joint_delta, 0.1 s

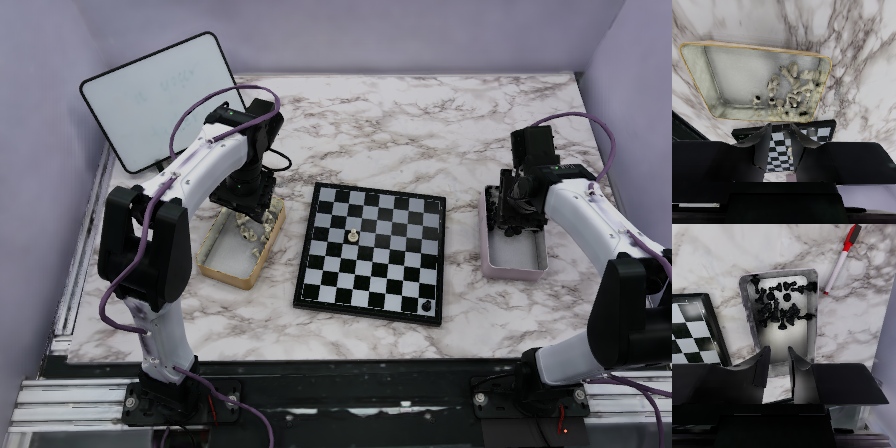R joints 4 84 57 -38 11 11, 311 -310 88, 41 -18 -89, -19 -98 10, 30. L joints -21 108 88 -69 -11 -94, 335 179 95, 7 19 -98, 96 -27 2, 31. Camera -169 45 953, 48 -1 -88, -2 -100 1

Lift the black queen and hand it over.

R503530475594522467500 L579467436584655565501
